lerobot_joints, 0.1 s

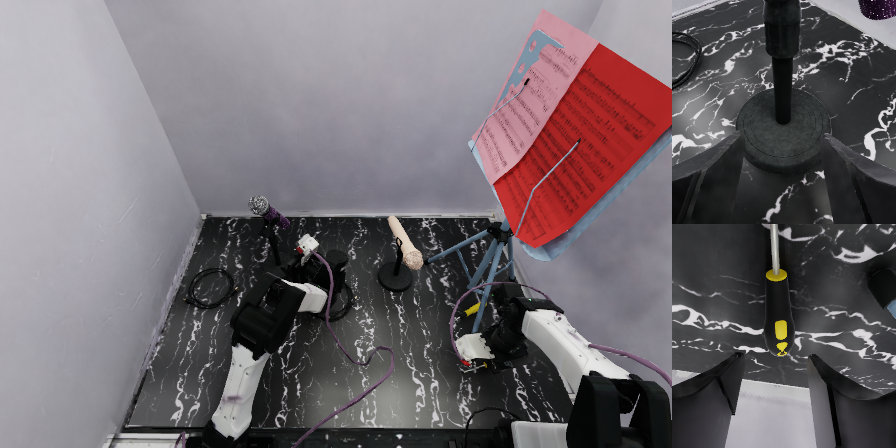R joints -4 77 46 -59 2 -109, 209 -362 61, -1 -4 -100, 97 25 -2, 45. L joints -29 129 71 39 -81 -17, 481 211 88, 62 78 -6, 78 -62 1, 56. Camera -108 71 885, 69 0 -73, 0 -100 0
{"right_j1.pos": -3.6, "right_j2.pos": 77.5, "right_j3.pos": 45.6, "right_j4.pos": -58.9, "right_j5.pos": 2.0, "right_j6.pos": -109.1, "right_grip.pos": 50, "left_j1.pos": -29.3, "left_j2.pos": 128.6, "left_j3.pos": 71.4, "left_j4.pos": 38.8, "left_j5.pos": -80.8, "left_j6.pos": -17.4, "left_grip.pos": 62}

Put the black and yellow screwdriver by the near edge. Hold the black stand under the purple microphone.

{"right_j1.pos": -3.6, "right_j2.pos": 77.5, "right_j3.pos": 45.6, "right_j4.pos": -58.9, "right_j5.pos": 2.0, "right_j6.pos": -109.3, "right_grip.pos": 49, "left_j1.pos": -28.9, "left_j2.pos": 128.8, "left_j3.pos": 71.4, "left_j4.pos": 38.9, "left_j5.pos": -80.4, "left_j6.pos": -17.3, "left_grip.pos": 60}
